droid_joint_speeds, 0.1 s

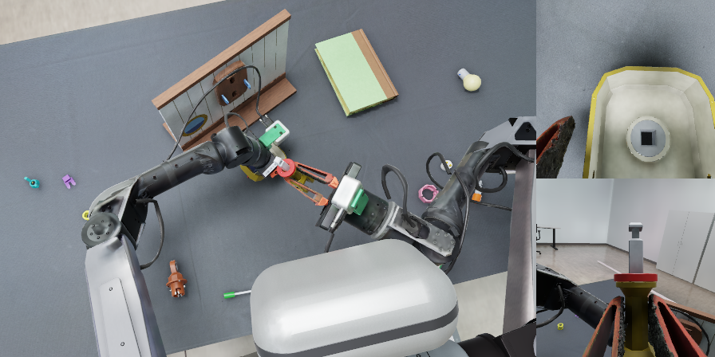R joints 27 143 -15 -108 -79 73, 323 -15 411, 67 73 11, 71 -68 16, 14. L joints -20 167 -95 27 62 -13, 482 -9 31, 16 -32 -93, -89 -45 1, 89. Camera 164 69 1029, 26 -7 -96, -25 -97 0

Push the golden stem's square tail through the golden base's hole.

[0.00, 0.00, 0.00, 0.00, 0.00, 0.00, 1.00, 0.00, 0.02, 0.01, 0.05, 0.06, -0.11, 0.04]
